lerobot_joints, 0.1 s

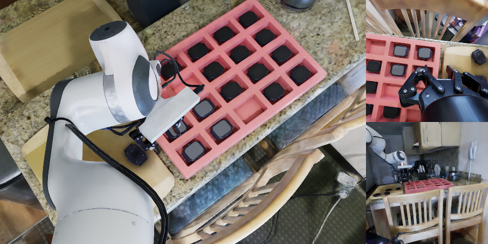R joints 16 17 -11 -100 -10 98 -36, 550 1 70, -30 -26 -92, -68 73 2, 65. Camera 308 -38 848, 35 0 -94, 0 -100 0
{"j1.pos": 16.2, "j2.pos": 17.1, "j3.pos": -11.3, "j4.pos": -99.5, "j5.pos": -10.2, "j6.pos": 98.0, "j7.pos": -36.3, "grip.pos": 73}

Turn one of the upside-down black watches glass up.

{"j1.pos": 19.8, "j2.pos": 21.9, "j3.pos": -10.0, "j4.pos": -92.7, "j5.pos": -13.5, "j6.pos": 88.2, "j7.pos": -32.9, "grip.pos": 73}
